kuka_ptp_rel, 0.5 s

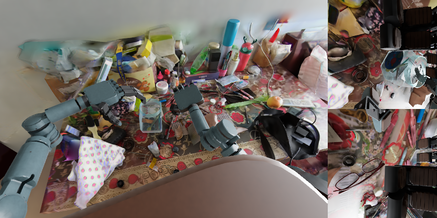R joints 111 -88 -106 -87 -54 25 33, 516 -291 57, 12 -30 -95, -85 46 -25, 72, tips -76 -65 115, -91 -147 119, -70 -162 116, -14 -81 61, 5 -92 54. L joints -129 -104 -100 40 -77 -71 -81, 476 -16 154, -14 -11 -98, 58 -82 1, 114, tips -78 57 118, -104 184 107, -80 198 102, -12 82 61, 8 92 53. Torso joints 78. Base. Head -22 49. Camera 58 -22 627, 61 -23 -76, -35 -94 0

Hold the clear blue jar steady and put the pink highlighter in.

R: PTP_REL {A1 -0.42, A2 -0.83, A3 -0.51, A4 3.90, A5 -9.90, A6 -0.52, A7 9.91}
R: GRIP(32.3)
R: SET_thumb({thumb_x 1.8, thumb_y -11.8, thumb_z -9.4})
R: SET_index({index_x 16.0, index_y 32.8, index_z -6.7})
R: SET_middle({middle_x 15.8, middle_y 34.6, middle_z -4.4})
L: PTP_REL {A1 -0.03, A2 0.07, A3 -0.28, A4 -1.13, A5 -0.04, A6 0.00, A7 1.30}
L: GRIP(115.8)
